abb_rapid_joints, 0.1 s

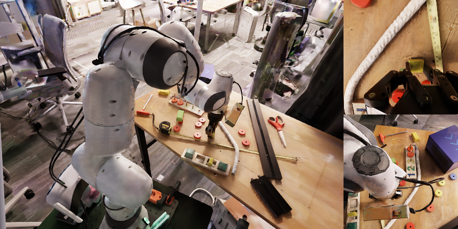R joints -5 15 -9 -133 6 147 -107, 505 -132 19, -1 0 -100, -100 4 1, 29. Camera -183 -295 781, 64 36 -68, 48 -88 -1
MoveAbsJ [-5.3,15.0,-9.4,-132.7,5.8,146.7,-107.4], vmax, fine, tool0;
g_MoveTo 28.7;

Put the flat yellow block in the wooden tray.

MoveAbsJ [-5.9,3.1,-10.8,-142.0,1.8,144.6,-108.3], vmax, fine, tool0;
g_MoveTo 0.3;
